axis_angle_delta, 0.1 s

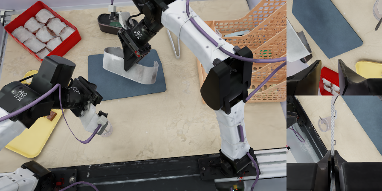R 322 9 193, -21 68 -70, 58 -49 -65, 2. L 243 120 188, 25 -50 -83, -60 59 -54, 30. Camera -24 -19 803, 37 -2 -93, -8 -100 -1

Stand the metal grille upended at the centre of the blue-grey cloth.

right position: 1.4 0.2 -3.0; rotation: -0.16 -0.82 0.56 15.3; gripper: 0.0
left position: -1.7 1.5 -1.7; rotation: 0.99 0.16 -0.06 15.7; gripper: 3.0
